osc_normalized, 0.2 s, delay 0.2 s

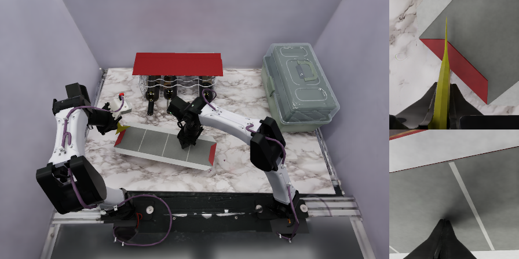R 245 79 82, 5 12 -99, -52 -85 -13, 0. L 303 357 156, 40 -40 -83, -84 -51 -16, 7. Camera -110 43 852, 49 -1 -87, -1 -100 0

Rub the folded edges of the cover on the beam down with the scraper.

[0.000, 0.000, 0.000, 0.000, 0.000, 0.000, 1.00, 0.002, -0.001, 0.000, -0.001, -0.002, 0.005, 1.00]
